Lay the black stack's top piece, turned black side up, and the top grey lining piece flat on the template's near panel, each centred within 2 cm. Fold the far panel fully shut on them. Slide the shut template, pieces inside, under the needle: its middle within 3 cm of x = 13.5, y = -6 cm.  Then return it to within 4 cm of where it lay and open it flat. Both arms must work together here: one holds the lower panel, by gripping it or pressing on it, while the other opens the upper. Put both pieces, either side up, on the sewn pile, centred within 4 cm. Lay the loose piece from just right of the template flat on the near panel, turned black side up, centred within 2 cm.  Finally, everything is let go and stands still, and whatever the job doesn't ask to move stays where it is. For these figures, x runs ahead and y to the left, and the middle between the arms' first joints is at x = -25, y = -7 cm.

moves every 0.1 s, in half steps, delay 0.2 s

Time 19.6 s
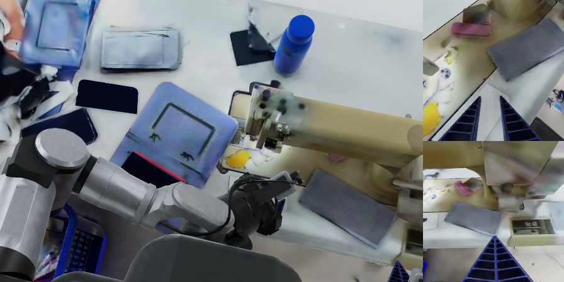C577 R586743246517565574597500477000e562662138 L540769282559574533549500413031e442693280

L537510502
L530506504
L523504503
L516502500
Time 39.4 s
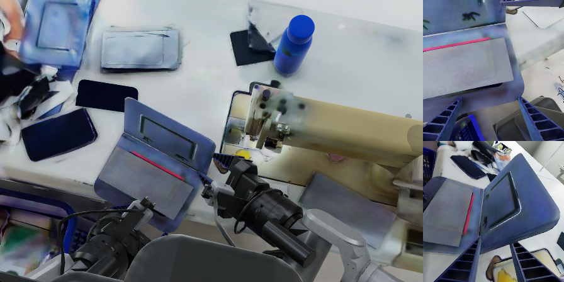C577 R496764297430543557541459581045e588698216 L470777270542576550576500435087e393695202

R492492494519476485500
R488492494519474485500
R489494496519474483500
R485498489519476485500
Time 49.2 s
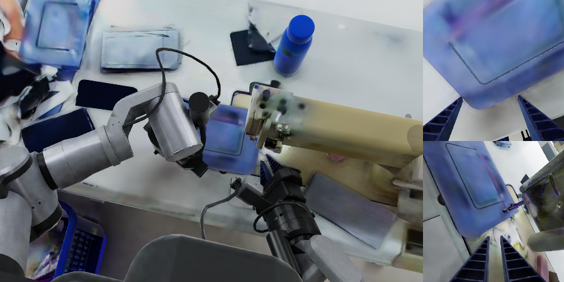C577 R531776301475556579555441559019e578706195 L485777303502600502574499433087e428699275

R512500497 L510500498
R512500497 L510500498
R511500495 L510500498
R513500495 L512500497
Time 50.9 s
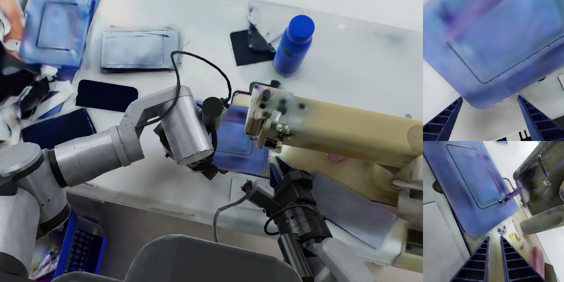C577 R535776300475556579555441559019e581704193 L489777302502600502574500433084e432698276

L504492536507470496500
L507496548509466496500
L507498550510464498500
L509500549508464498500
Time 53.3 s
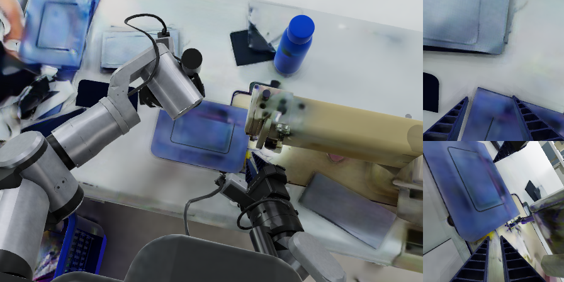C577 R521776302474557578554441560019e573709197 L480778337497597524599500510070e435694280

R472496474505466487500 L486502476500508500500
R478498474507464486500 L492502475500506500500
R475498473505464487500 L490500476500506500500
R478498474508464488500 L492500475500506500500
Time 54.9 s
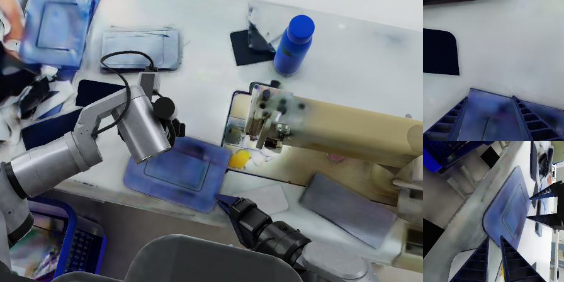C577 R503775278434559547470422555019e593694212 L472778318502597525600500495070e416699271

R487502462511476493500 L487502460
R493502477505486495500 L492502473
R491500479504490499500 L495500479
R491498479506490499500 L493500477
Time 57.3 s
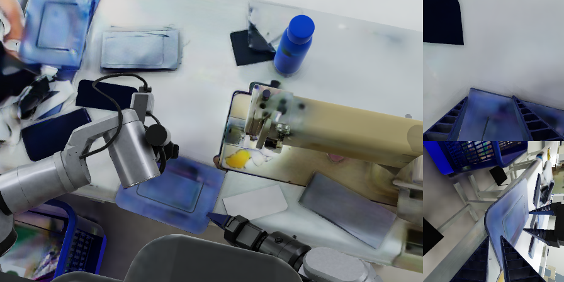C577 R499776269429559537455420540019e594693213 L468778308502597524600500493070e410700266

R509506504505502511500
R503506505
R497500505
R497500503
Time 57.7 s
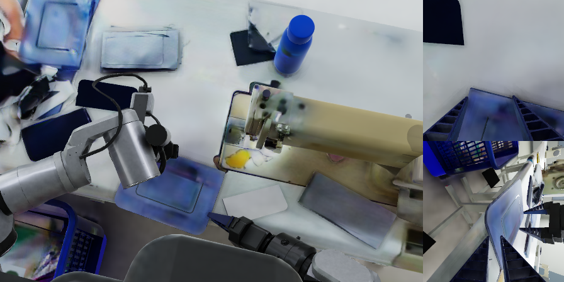C577 R500776270424551539461415536019e591696205 L468778308502597524600500493070e410700266

R498496502
R498494502
R495488503
R493486504
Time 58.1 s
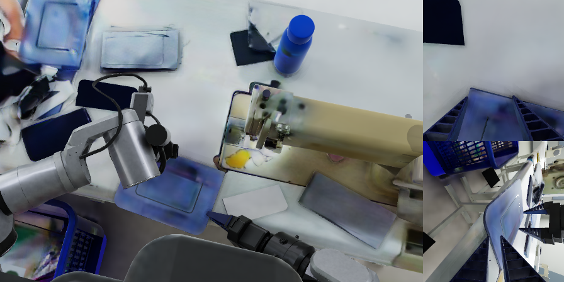C577 R499776270424552539461415536019e591697206 L468778308501597524600500493070e410700266

R487480505
R485476505
R485476505
R486480503
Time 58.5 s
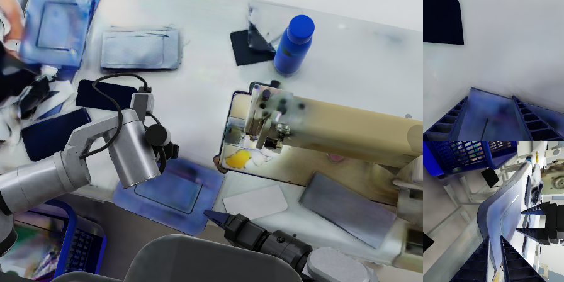C577 R497773271424552539461415536019e592696208 L468778308502597524600500493070e410700266

R494490501 L497498507
R498494500 L495496513
L495482513
L496470511
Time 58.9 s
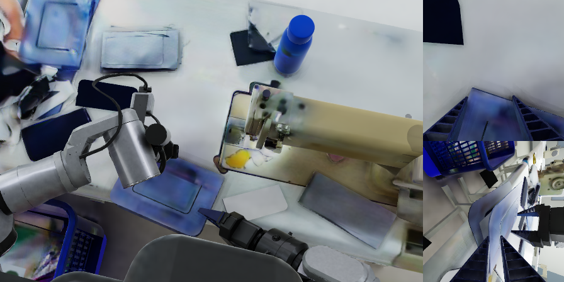C577 R495770272424551539461415536019e593694210 L468778308502597523600500493070e410700266

L499456506
L497448503
L496460480510512498500
L493474459517524494500
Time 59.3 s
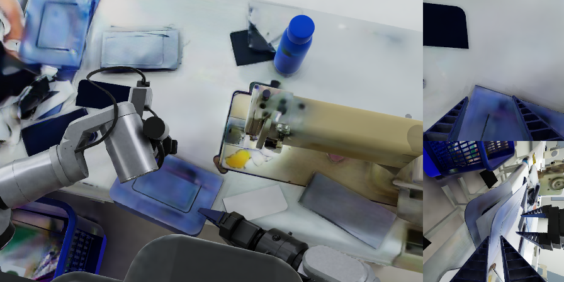C577 R495770272424551539461415536019e593694211 L468771309502597523600500493070e408698267

L491484441515528495500
L491482443515530495500
L493482442515530495500
L491484441515528495500
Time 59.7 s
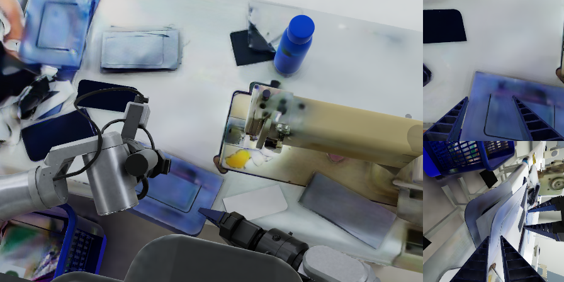C577 R495770272424551539461415536019e593694211 L467765300510594532597498476070e399696262

L491484443515530495500
L491484441515530495500
L491484441515528495500e448468444
L490486439515528495500
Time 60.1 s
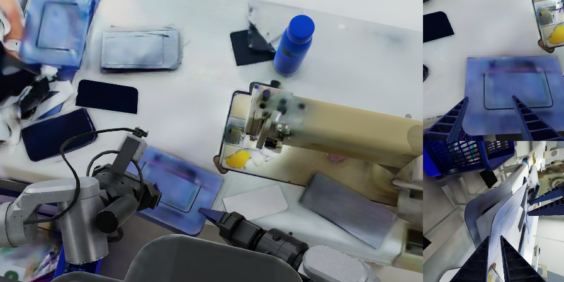C577 R495770272424551539461415536019e593694211 L465762289522589540590498456070e387690253

L484496436517522492500
L477506435514514491500
L480512447507508494500
L481514461505502497500
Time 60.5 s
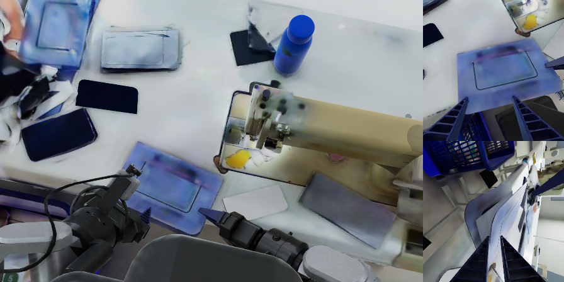C577 R495770272424551539461415536019e593694211 L464759277535581547580500440070e378683241

L481514471507500496500
L481516471503500497500
L485512479504500499500
L488508484504500499500e496492466
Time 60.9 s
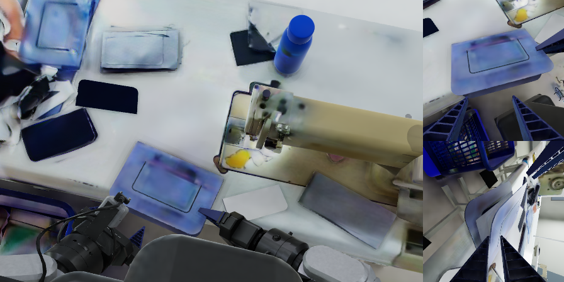C577 R495770272424551539461415536019e593694211 L461761269540577550579499438070e374679231

L491508486503500497500
L490506492
L492506492502500500500
L494504493504500499500
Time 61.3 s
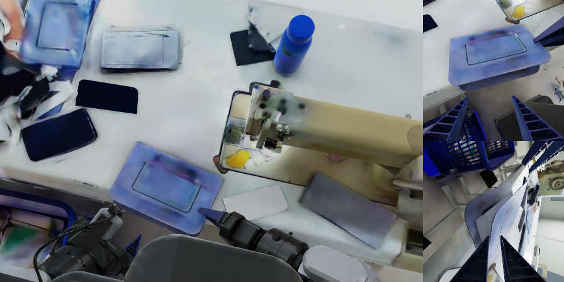C577 R495770272424551539461415536019e593694211 L459763266542575552578499438070e373677225

L492504494
L493504495502500500500
L496502499
L496502501
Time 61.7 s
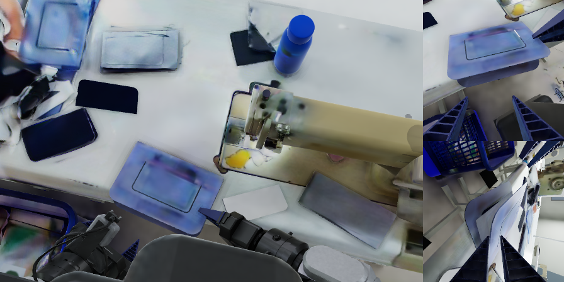C577 R495770272424551539461415536019e593694211 L458764264542574553578499438070e373676222

hold
hold
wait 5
R495492505500500500525 L512526508509498494462
R492482508500500500525 L525550513514498491462
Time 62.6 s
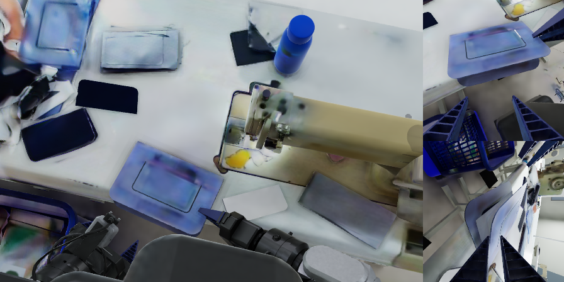C577 R495770272424551539461415536019e593694211 L458764264542573553578500438070e374677221

R491482506500500500514 L517552502509500494477
R496492501 L512536518503500497495
L510528528
L513518532
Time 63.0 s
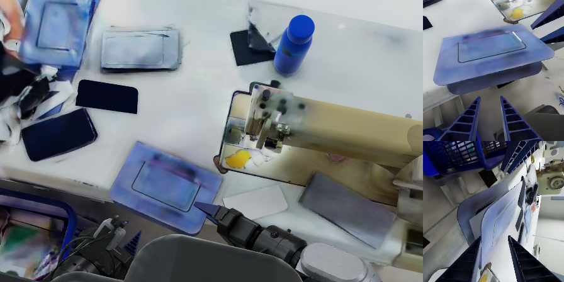C577 R494767273424552539461415536043e594693213 L462772266546567559579500438033e378684217

L507510515
L507506513
L509508514
L510506516
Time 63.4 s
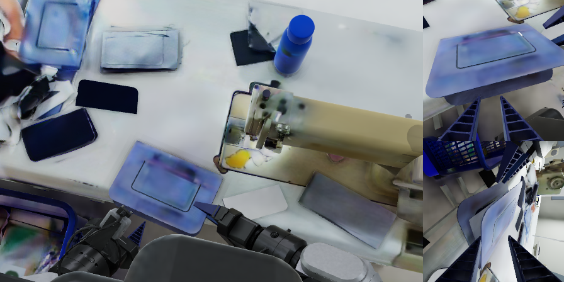C577 R494767273424552539461415536043e594693213 L464775271546567559579500439032e380688219

L507504513
L506504509
L506504507
L505504505
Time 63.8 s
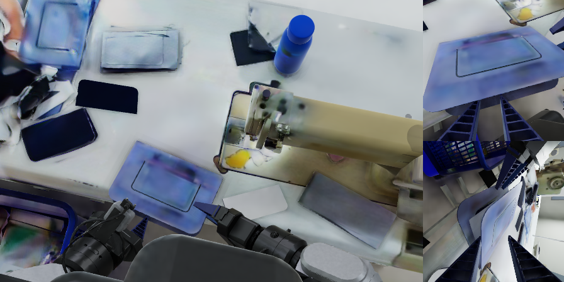C577 R494767273424552539461415536043e594693213 L465776274546566559579500438032e381690222

L503508503
L502512500
L500508498
hold
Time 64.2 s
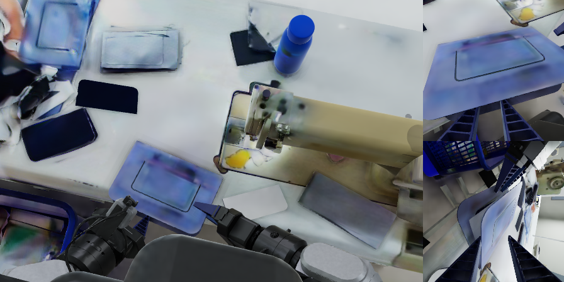C577 R494767273424552539461415536043e594693213 L466777276546567559579500438032e382691223

L497502497
L497502497
L497502497
L500502498
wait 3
R497502515489492507500 L500504498
R494502530478482513500 L497506497
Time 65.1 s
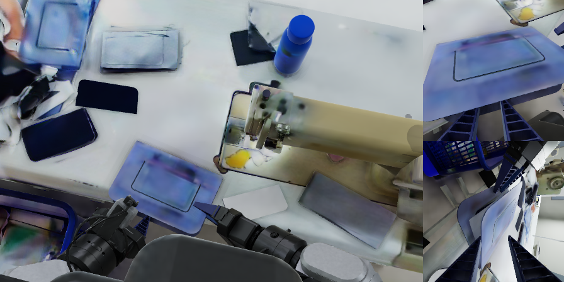C577 R494767273424552539461415536043e594692215 L466777276546566559579500438032e382691223

R503490551478488513500 L497504497
R507482550478498513500 L497504497
R510476543486514509500 L497504497
R513472540491528506500 L497504497
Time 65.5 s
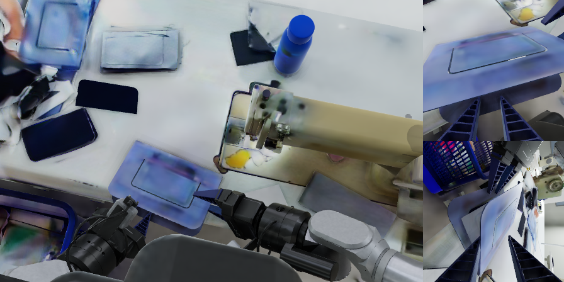C577 R494766278416549525467418547044e594689225 L466777276546566559579500438032e382691222

R515478529490534508500 L499504496
R516488527490534508500 L499504496
R518496525490534508500 L497504497
R518496527490536508500 L497504497
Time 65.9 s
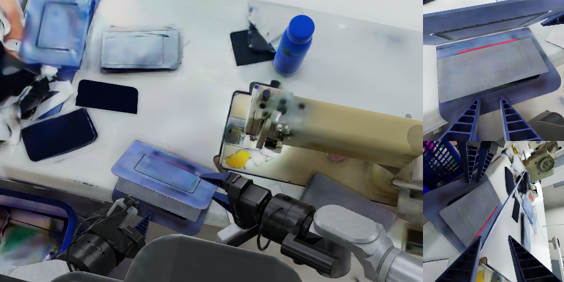C577 R497762286420546537482421559044e595688223 L466777276546566559579500438032e382691222

R514498526488536511500 L499504496
R512498524489534513500 L499504496
R513500522489532515500 L497504497
R513502520489532517500 L497504497
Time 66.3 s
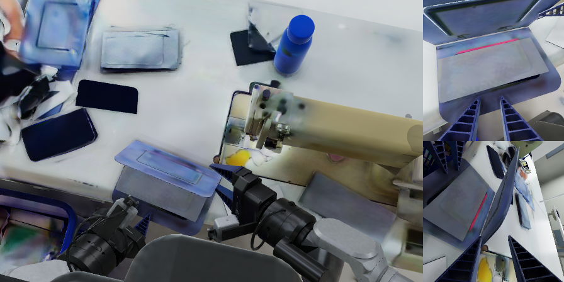C577 R501762291428545553504426568044e593694214 L466777276546566559579500438032e382691222

R513506520489532515500 L499504496
R512508518489532515500 L499504496
R505510515487530517500 L497504497
R500516510486530520500 L497504497
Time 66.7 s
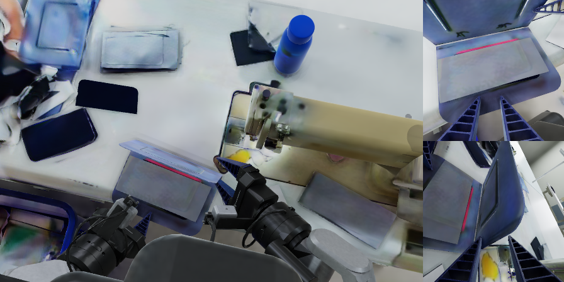C577 R503762295437542565528434570044e587701204 L466777276546566559579500438032e382691222

R500520510486528522500 L499504496
R500522508486528522500 L499504496
R498520511486528522500 L497504497
R496520509487526523500 L497504497
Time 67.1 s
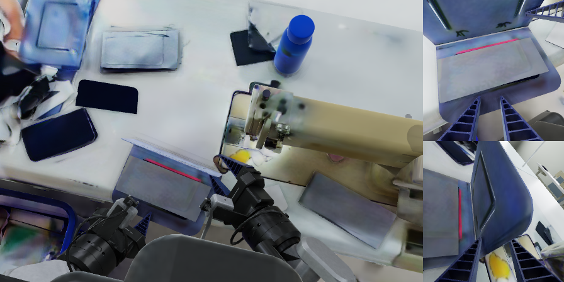C577 R503765297445540573551447567044e577707196 L466777276546566559579500438032e382691222

R498520511487524523500 L499504496
R499520513485524524500 L499504496
R500516516485524526500 L497504497
R500516516488522527500 L497504497
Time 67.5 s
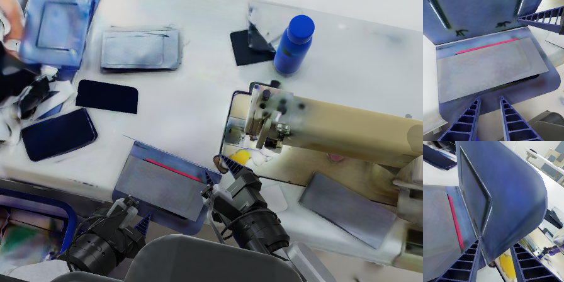C577 R502769299452539579571464561044e566711191 L466777276546566559579500438032e382691222

R502514516488520527500 L497504497
R502514518486520528500 L497504497
R502512516488520529500 L499504496
R501514514488520529500 L499504496
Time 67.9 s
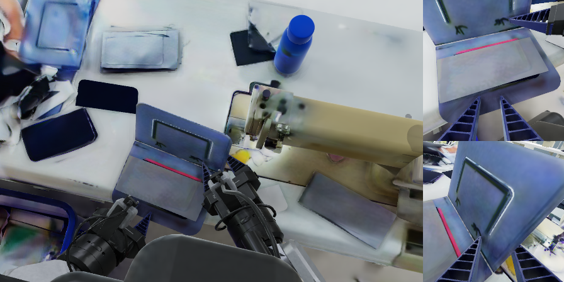C577 R502772302457538582585486551044e559713191 L466777276546566559579500438032e382691222

R505516511488520529500 L497504497
R506518509488520529500 L499504496
R512516497490518521500 L499504496
R516512490493516514500 L499504496
